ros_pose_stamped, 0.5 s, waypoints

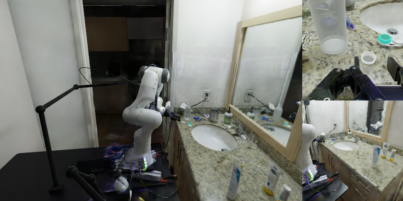R 395 446 38, 89 -23 -40, -25 -97 0, 50. Camera -60 -880 704, 13 94 -33, 99 -13 0
pose: {position: {x: 0.3949, y: 0.4455, z: 0.0376}, orientation: {x: 0.831, y: -0.107, z: 0.542, w: 0.069}}
gripper: {position: 0.0498}

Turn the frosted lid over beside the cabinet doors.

pose: {position: {x: 0.4193, y: 0.4390, z: 0.0215}, orientation: {x: 0.832, y: -0.109, z: 0.540, w: 0.070}}
gripper: {position: 0.0501}
